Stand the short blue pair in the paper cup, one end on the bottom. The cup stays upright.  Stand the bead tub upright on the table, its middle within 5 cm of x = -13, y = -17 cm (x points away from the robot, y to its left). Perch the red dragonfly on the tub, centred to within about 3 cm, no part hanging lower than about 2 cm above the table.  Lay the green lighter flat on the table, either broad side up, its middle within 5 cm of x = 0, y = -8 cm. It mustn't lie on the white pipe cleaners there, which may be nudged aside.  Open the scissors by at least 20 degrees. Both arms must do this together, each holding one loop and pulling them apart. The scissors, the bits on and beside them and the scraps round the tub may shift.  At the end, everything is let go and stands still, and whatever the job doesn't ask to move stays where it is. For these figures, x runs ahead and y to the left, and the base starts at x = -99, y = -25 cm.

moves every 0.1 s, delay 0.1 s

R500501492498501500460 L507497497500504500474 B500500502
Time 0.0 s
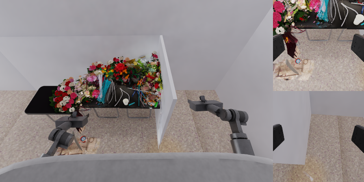C550 R604696390499566575600498503094e611655252 L394711373500568573600501499094e387657236 E500550

R502503483497503500460 L516495493500507499474
R500505467494506501476 L530489487501514499491
R499508453491507501492 L542484481502520499500
R498508444489508501500 L549480477502524498500
R498509438488510502500 L553479474501526498500
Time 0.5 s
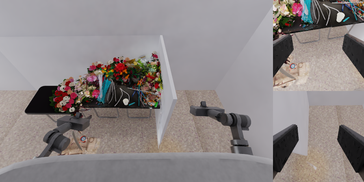C550 R603698374504574567600501493053e605656245 L408705368519567572597500474069e374654235 E500550

R497510437488510502500 L552479474501527499500
R496511437487510502500 L553479475502527499500
R486511439486511502500 L554478474502527498500
R477511443486512502500 L554477475501527498500
R464511454488517504500 L553477475501526498500
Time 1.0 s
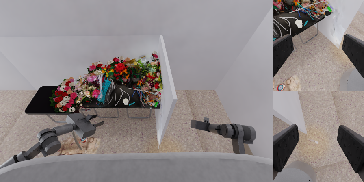C550 R598703341512589545596501472052e591656232 L438693353554564554571499430068e349643247 E500550

R454511463490522505500 L553475477502526498500
R445510474492522505500 L551478478502525498500e486472558
R441509483493521505500 L546478482502522498500e496475554
R443508487493518505500e470491514 L533484486501516498500
R449507490493516504500e485495517 L520490492501510499500
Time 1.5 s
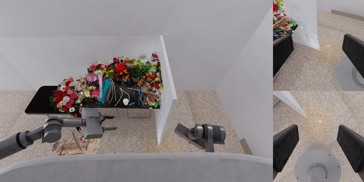C550 R570709324515596522576503436052e563651231 L464681341575561526532500405068e341631272 E500550

R467505494495511502500 L510495498501504500500e510507501
R480503496498506501500 L504499499e511514490
R491502498e505502504 L502500500
Re512505504
R504500501
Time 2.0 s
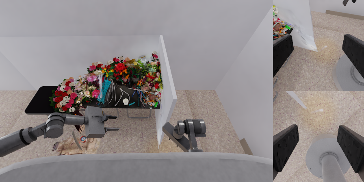C550 R555710321514598514565501424052e558649236 L467680340576561521526501404068e343631275 E500550

R503500501
R503501501
R503500501
hold
R501507500e500507501 L500507500e499506501
R500514500e500514501 L500514500e499513501
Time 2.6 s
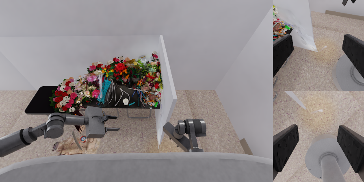C550 R556711322515598514565501424052e559650236 L468680340577561521526500404068e344632275 E500550

R500518500e500518501 L500517500e500517501
R501518500e500518501 L500518499e500517500
R501518500e500517501 L500518500e500518500
R500518500e500517501 L500518501e501518500
R500518500e500518501 L500518500e501518500
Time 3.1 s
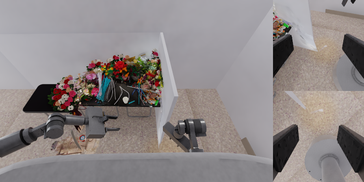C550 R555715319515598514565501424052e558654234 L467684338577561521526500403068e342636274 E500550

R501518500e500518501 L500517500e500518500
R501518500e500518501 L500517500e500518501
R500518500e500518501 L500518500e500517501
R500518501e500517502 L500518500e501517500
R500517501e500517501 L500518500e501518500
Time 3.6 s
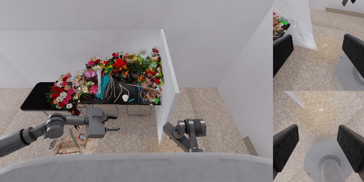C550 R559712321515598514566501425052e563651236 L471681338576561522527500404068e347633273 E500550

R501517500e500518501 L500518500e500518500
R501518500e500518501 L500518500e501518501
R500518500e500518501 L500518500e501518500
R500518500e500518501 L500518500e501518500
R501518500e500518501 L501518500e501518501
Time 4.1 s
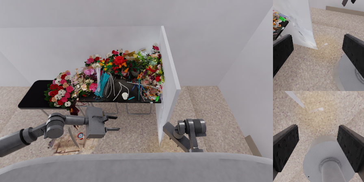C550 R558712321515598514566501425052e562650236 L470681339576561522527500404068e346632273 E500550

R501518500e500518501 L500517500e500517501
R500518500e500517501 L500517500e500517500
R500518500e500517501 L500518500e501518500
R501518500e500518501 L500518500e501518500
R501518500e500518501 L500518500e500518500
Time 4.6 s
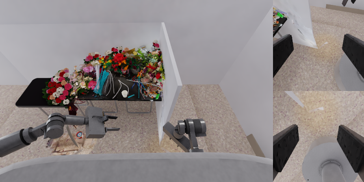C550 R556710321515598514566501425052e560649235 L468679339577561521527500404068e344631274 E500550

R500518500e500518501 L500518500e500518500
R500518500e500518502 L500518500e500518500
R501518501e500517502 L500518500e501518500
R501512500e500511501 L500512500e501511500
R500505500e500506501 L500505500e500505501
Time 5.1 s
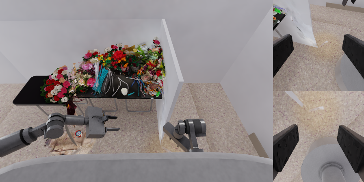C550 R556713321515598514566501425052e560651235 L467682338576561522528500404068e344633272 E500550

R500503500e500504502 L500503500e500503501
R501503500e500504501 L500503500e500504501
R501503500e499505502 L500503500e500505501
R500503501e498506502 L500503500e500505502
R500503500e498507502 L500503500e499506502
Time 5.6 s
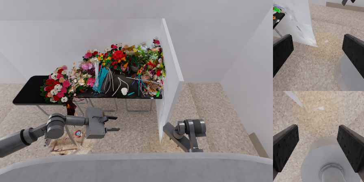C550 R556714321515598514566501425052e561652235 L467683338576561522528500404068e344633272 E500550

R500504500e499505501 L501504500e500505501
R500503500e499503501 L500503500e500503501
R500503500e499504502 L500503500e500504501
R501503500e499505502 L500502500e500505501
R501503501e499506502 L500503500e499505502
